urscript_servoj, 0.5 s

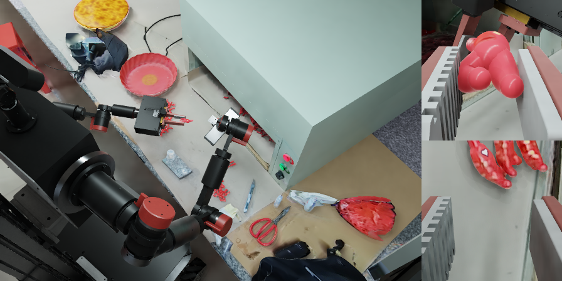R joints 136 -84 -101 -78 27 93 -71, 522 -196 99, 41 31 -86, 91 -14 38, 25. L joints -97 -87 152 -86 15 -1 -16, 431 -80 157, 47 -88 -2, -88 -46 -11, 18. Camera -122 -639 1248, 43 33 -84, 61 -79 0
servoj([2.3681, -1.4723, -1.7611, -1.3582, 0.4685, 1.6316, -1.2337]) # right
rq_move(164) # right
servoj([-1.6891, -1.5268, 2.6526, -1.5036, 0.2598, -0.0245, -0.2799]) # left
rq_move(188) # left

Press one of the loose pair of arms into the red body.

servoj([2.0861, -1.1873, -1.8192, -1.4767, 0.8469, 1.2016, -0.7725]) # right
rq_move(163) # right
rq_move(209) # left
